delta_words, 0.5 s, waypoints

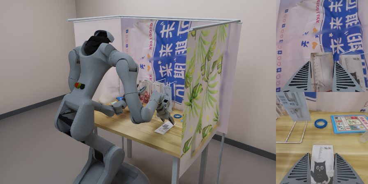R 243 887 1736, 36 77 52, 82 0 -57, 78. L 30 678 2004, 55 -28 78, 82 0 -58, 72. Camera 915, 0 34 94, 100 0 0

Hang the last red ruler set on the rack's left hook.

R right 5 down 7 away 4 tipnear 1 open 1 L right 0 tipaway 0 close 4
